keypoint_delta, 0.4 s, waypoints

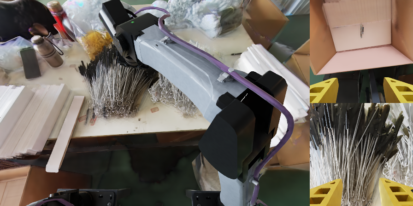R -85 357 387, -12 78 61, 98 20 -6, 40. L -666 422 -152, -9 100 0, -3 0 100, 50. Camera 570, -3 87 50, 100 4 0

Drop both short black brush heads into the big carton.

done
